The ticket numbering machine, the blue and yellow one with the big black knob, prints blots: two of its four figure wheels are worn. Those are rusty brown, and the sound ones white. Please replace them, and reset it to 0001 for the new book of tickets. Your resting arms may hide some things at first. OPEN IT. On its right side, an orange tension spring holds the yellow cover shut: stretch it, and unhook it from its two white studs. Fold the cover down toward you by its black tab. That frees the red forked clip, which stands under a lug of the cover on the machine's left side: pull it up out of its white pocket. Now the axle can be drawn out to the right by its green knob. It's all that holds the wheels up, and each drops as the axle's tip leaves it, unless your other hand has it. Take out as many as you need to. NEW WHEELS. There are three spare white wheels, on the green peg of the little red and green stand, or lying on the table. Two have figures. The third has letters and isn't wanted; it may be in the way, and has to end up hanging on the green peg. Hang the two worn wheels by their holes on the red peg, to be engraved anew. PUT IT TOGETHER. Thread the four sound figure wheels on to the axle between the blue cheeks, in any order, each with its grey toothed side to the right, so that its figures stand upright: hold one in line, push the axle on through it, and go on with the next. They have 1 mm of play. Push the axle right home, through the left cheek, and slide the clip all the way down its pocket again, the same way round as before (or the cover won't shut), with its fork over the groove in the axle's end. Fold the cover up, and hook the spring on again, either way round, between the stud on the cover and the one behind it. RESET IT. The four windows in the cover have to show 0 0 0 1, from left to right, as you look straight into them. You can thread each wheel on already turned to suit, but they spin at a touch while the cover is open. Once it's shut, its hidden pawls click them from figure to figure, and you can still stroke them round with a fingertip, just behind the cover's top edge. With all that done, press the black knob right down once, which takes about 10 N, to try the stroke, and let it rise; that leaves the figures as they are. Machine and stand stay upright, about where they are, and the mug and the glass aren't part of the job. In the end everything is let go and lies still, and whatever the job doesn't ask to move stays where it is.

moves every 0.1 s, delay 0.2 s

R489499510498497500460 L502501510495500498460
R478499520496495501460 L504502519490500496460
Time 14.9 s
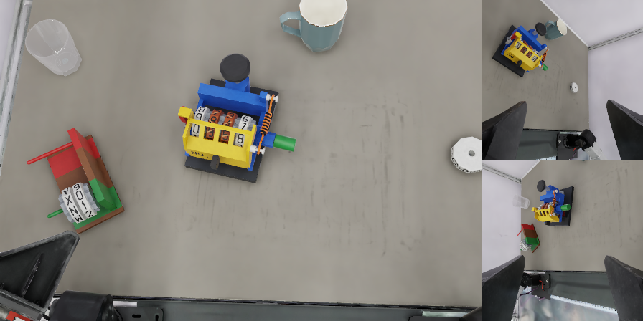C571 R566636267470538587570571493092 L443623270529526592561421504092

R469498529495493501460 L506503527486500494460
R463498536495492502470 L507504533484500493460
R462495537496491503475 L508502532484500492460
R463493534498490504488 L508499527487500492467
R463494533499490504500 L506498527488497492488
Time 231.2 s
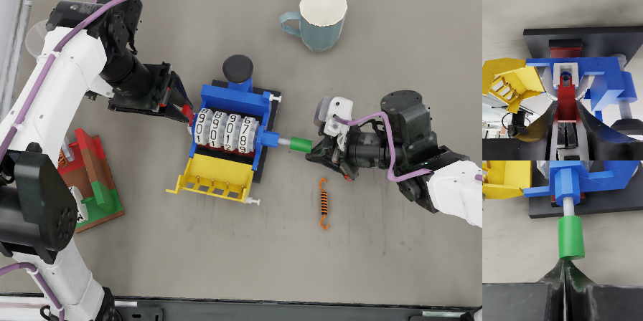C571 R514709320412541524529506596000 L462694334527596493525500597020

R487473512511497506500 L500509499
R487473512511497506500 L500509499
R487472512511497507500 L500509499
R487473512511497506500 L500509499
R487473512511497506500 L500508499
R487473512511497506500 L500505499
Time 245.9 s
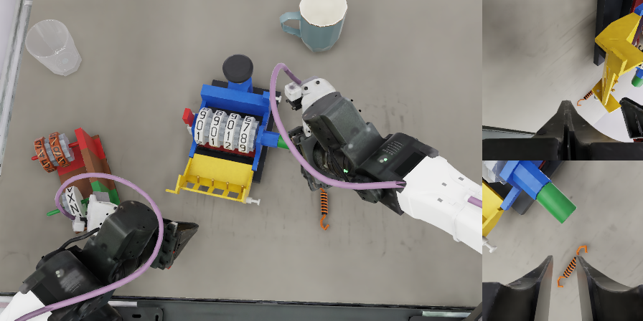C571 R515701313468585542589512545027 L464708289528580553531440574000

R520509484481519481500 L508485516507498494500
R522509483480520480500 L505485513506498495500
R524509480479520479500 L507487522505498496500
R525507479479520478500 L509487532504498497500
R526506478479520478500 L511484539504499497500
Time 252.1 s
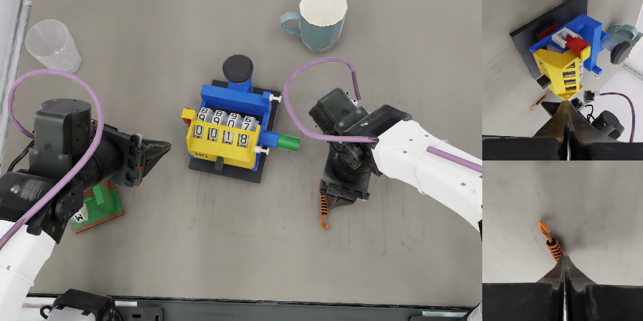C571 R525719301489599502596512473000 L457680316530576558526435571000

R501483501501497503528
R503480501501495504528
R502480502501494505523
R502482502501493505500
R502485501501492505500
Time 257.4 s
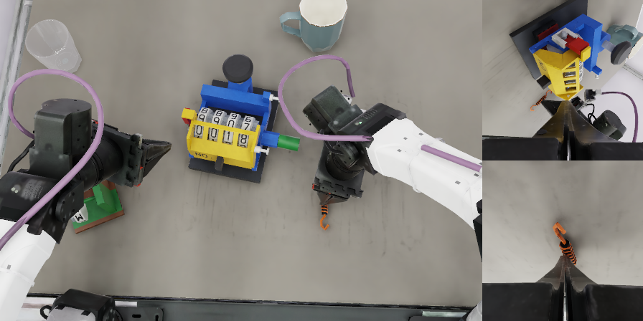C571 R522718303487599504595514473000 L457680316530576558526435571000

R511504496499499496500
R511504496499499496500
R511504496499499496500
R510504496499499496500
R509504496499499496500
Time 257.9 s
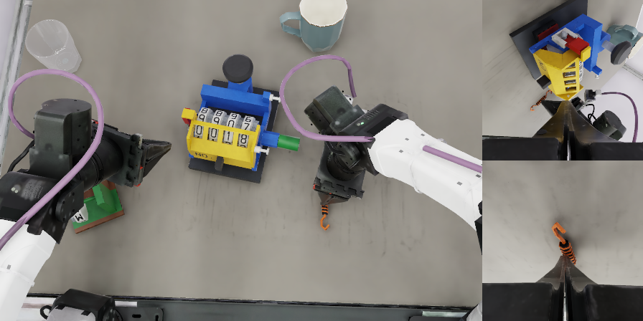C571 R522718303486599504595514473000 L457680316530576558526435571000

R509504496499499496500
R508504496499498496500
R508504496499498496500
R507504496499498497500
R507504496499498497500
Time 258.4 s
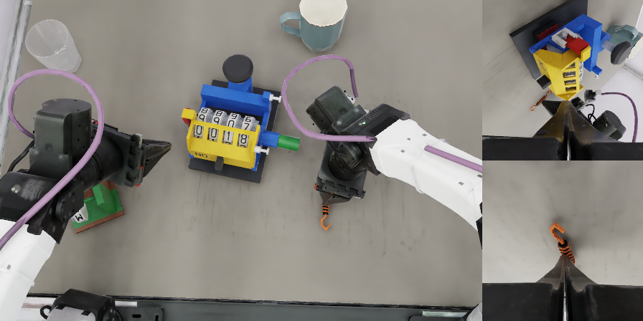C571 R523718303487599504595514472000 L457680316530576558526435571000

R506503497499499497500
R505503497499499497500
R505503497499499497500
R505503497499499497500
R505502497
R505502497
R505503497
R505503497
R505502497
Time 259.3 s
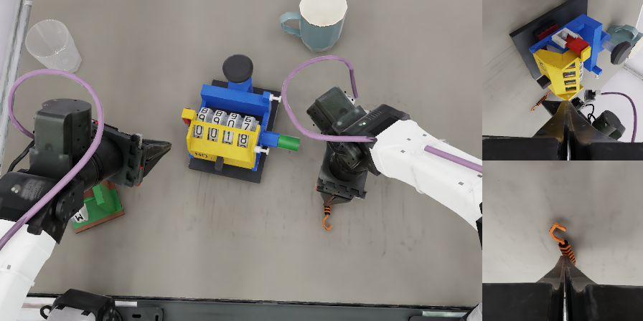C571 R523719302487599504595513473000 L457680316530576558526435571000

R505502497
R503497497
R502491498
R501487498498498493526
R500483499497497489526
R496480503497496486521
R489478506498494485500
R489477505497494483500
R492477502496494481500
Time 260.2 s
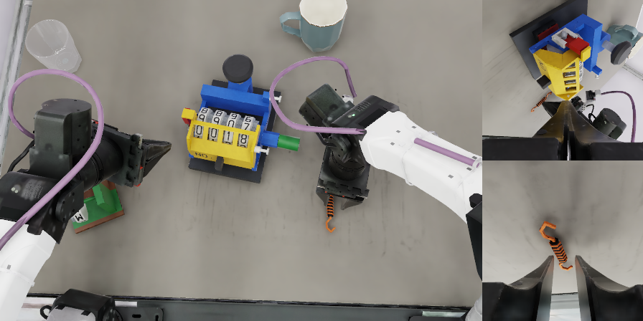C571 R526717302504600499597496477025 L457680316530576558526435571000

R495481501497497487500
R497485499499500493500
R497487498
R492488501501502501500
R489489503502503503500
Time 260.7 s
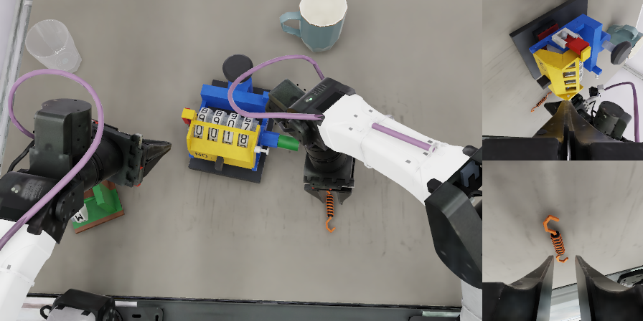C571 R527714302523597494596476485025 L457680316530576558526435571000

R487489504502503504500
R487491505503503505500
R489494502502502504500
R493497500500502503500
R495498499
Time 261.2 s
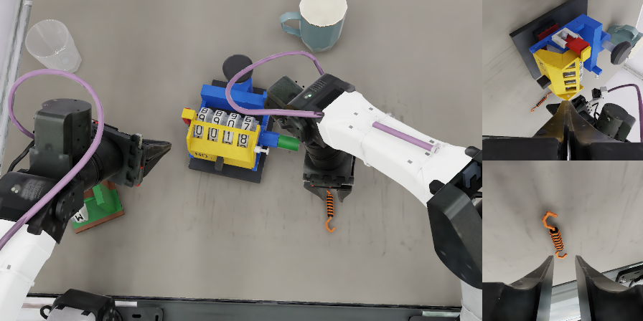C571 R525712303522597496596477483025 L457680316530576558526435571000

R496498500
hold
hold
hold
hold
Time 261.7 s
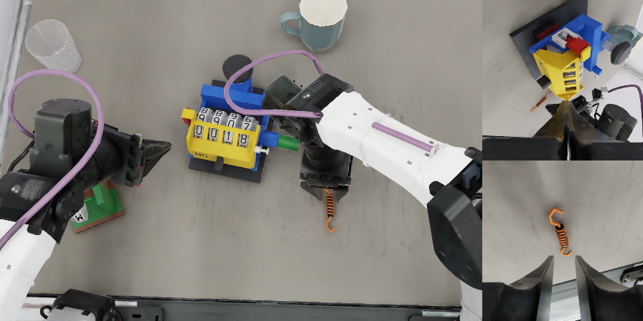C571 R524711302520598495596479482025 L457680316530576558526435571000

hold
R502507500501504501500
R502512499501507501500
R503516498501509502500
R504518497501508501500
R504516499501506501500
R502513501502505501500
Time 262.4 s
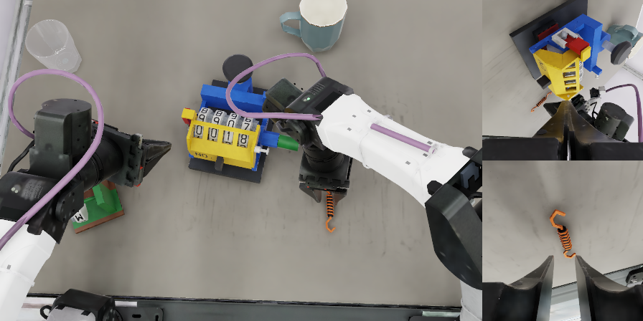C571 R524715301520598494595479477025 L457680316530576558526435571000

R502510501501504501500
R503511500501503501500
R504513499
R505515499
R505512499
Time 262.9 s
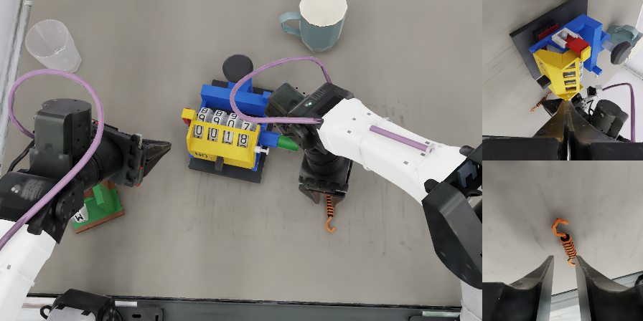C571 R523717302518598495595481474025 L457680316530576558526435571000

R505509500
R505507499
R506507498
R506507498
R506507497
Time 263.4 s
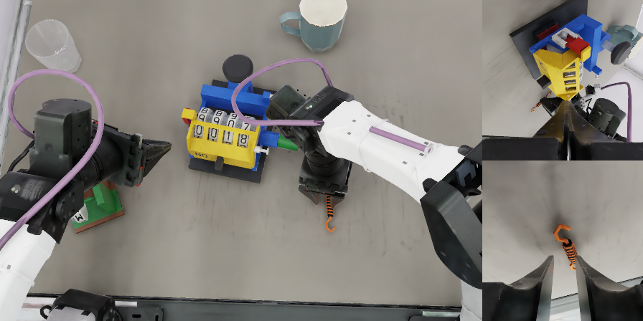C571 R523718302517598495595482473025 L457680316530576558526435571000

R505506498
R503503499
hold
hold
hold
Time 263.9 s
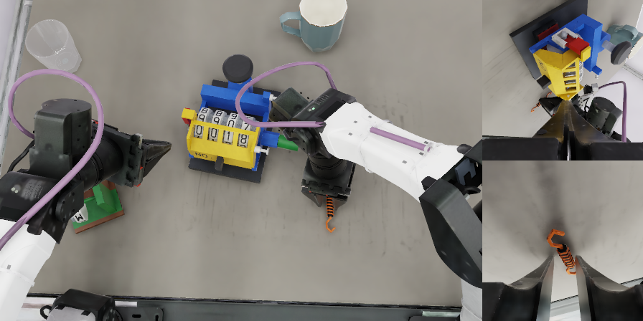C571 R524720301518598494594481473025 L457680316530576558526435571000

hold
R500499500500500500492
R500499500500500500492
R500499500500500500485
R500499500500500500488
R500499500500500500489
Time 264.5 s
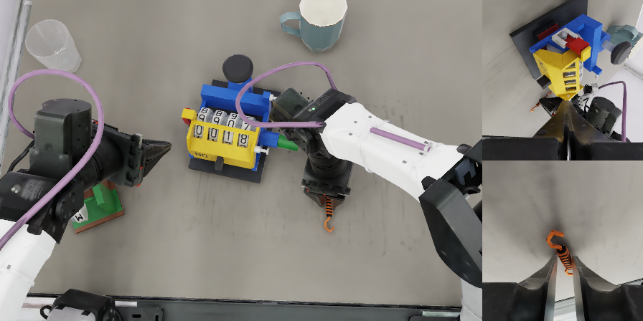C571 R524720301518598494594481473015 L457680316530576558526435571000

R500499500500500500491
R500499500500500500495
R500499500500500500495
R500499500500500500495
hold
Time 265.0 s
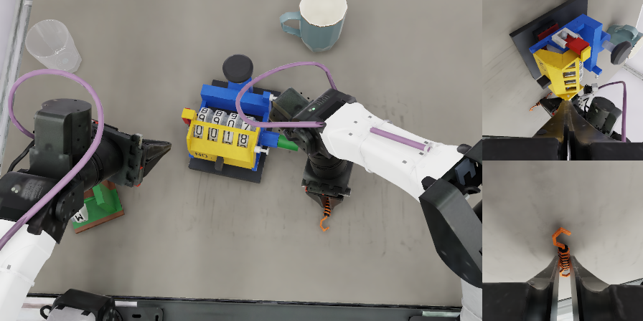C571 R524720301518598494594481473012 L457680316530576558526435571000

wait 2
R500485500 L498498500500506505500
R500470500 L496497501501513511500
R498459503501500502490 L494496502501519516500
R495452507503499506490 L492490504503522518500
R494459509505498513490 L491488503504523518500
R495469509505497519490 L490489501504524519500
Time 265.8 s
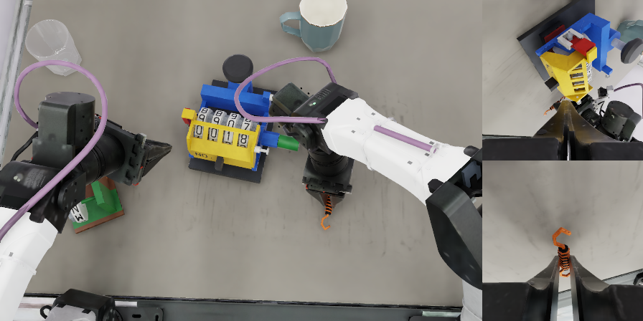C571 R524713302517599495594483472012 L456681317529579553542439567000

R494477510506496523490 L487491501503525519500
R491484512508494526490 L486491501502525519500
R486487514509493527490 L484491502502526518500
R482487517510492528490 L484491501502526518500
R480485520512492529490 L483491501502526518500
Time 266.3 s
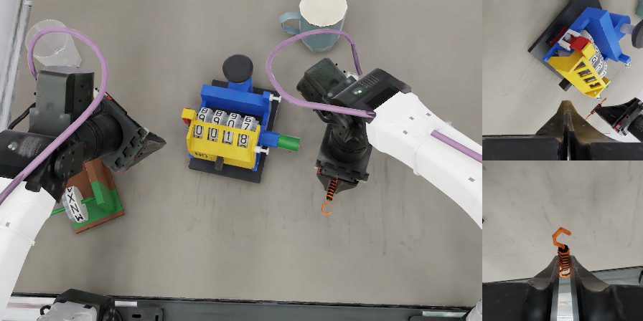C571 R524703305493600503595508469012 L454679318527584548571449549000

R480484520513491530490 L484491501502527517500
R479483521513491531490 L483491501501527516500
R478481521514491531490 L482491502501527516500
R477480522515491531490 L482491502501527516500
R477479521515491532490 L483491502501528515500
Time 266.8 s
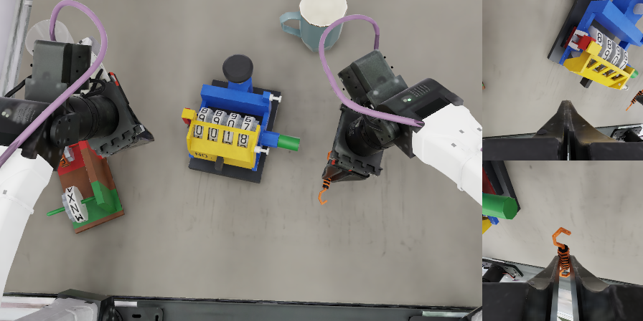C571 R522699310463592512588539473012 L450677320525588541590463523000

R478476521516491532490 L482491502501528515500
R478474522517491533490 L480491503500528514500
R478473522518492532490 L480491503500528514500
R478471521518491533490 L480491503500528513500
R477471520518492533490 L481491503500529513500
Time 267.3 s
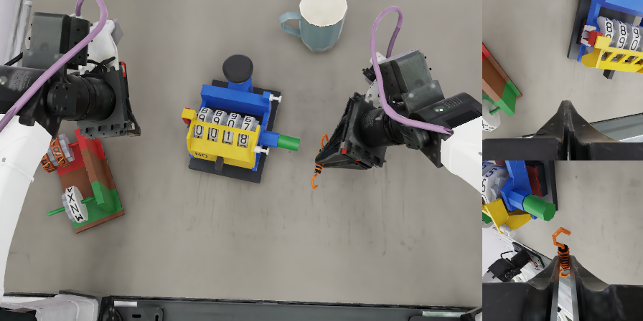C571 R519696315436574520572567480012 L446676323523591534597478492000

R477470520518492534490 L480491503499529512500
R471471520517493529490 L480491504499529511500
R465472520515494524490 L480491504499529511500
R456480520512495517490 L481492503498530510500
R449489516508495511490 L482491503498530510500
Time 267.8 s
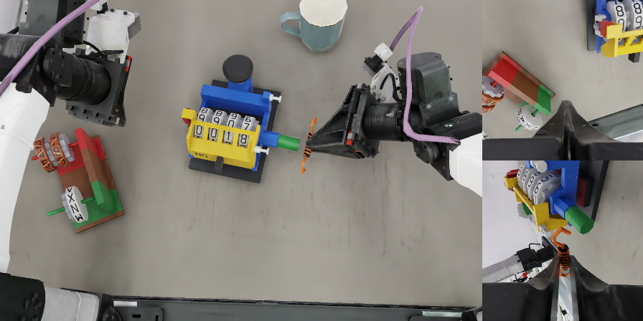C571 R513690322417548528548587493012 L441674326521594527591491460000

R458491511507495508490 L482492504498530509500
R472487513508498506490 L482492504498530509500
R486484515509500505490 L482493504498530508500
R492485515509500504490 L482492504498530507500
R492486513508500504490 L483493503497531507500
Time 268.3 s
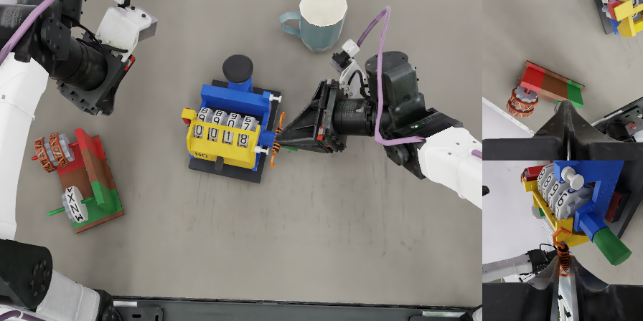C571 R502690323413543524543590495012 L437672330520596519572499431000

R492487512508499504490 L483493503497531507500
R493490510507499504490 L485494503499531506500
R495495507505499502490 L485495503501531505500
R497499503503499501490 L485495503502530505500
L486494506503530505500
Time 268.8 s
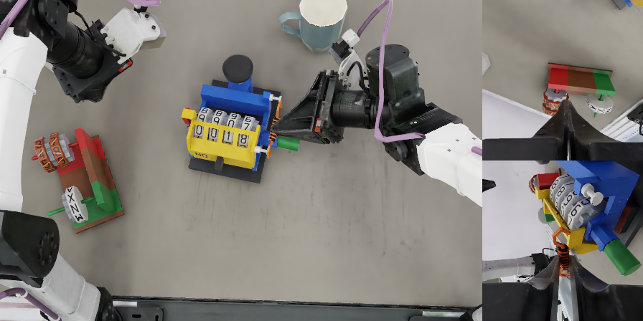C571 R501687326412538527540592500012 L433672334518598512543503410000

L487495507504531505500
L488496507504530505500
L489497504502523504500
L490497503502521503500
L491498504502522503500
